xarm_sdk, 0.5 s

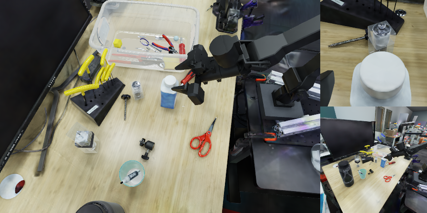R 401 25 161, 84 -8 -54, -9 -100 1, 76. Camera 429 404 701, 3 -45 -89, -100 -7 0
arm.set_servo_cartesian([401.3, 24.6, 160.9, 179.3, -57.5, -4.8])
arm.set_gripper_position(752)

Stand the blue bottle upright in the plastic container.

arm.set_servo_cartesian([418.6, 23.8, 146.9, 179.4, -57.6, -3.7])
arm.set_gripper_position(588)
